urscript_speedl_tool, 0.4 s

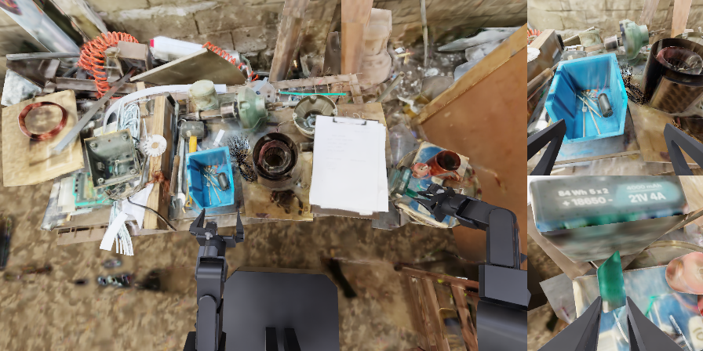R 537 821 136, -38 82 43, 61 -12 78, 23. L -126 712 68, 4 37 93, 100 0 -4, 99. Camera 885, 0 97 25, 100 0 0

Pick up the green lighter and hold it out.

speedl(in_tool([-0.001, 0.008, -0.014, -0.03, 0.00, -0.01]), a=5) # right
rq_move(255) # right
speedl(in_tool([0.000, 0.000, 0.000, 0.00, 0.00, 0.00]), a=5) # left
rq_move(2) # left
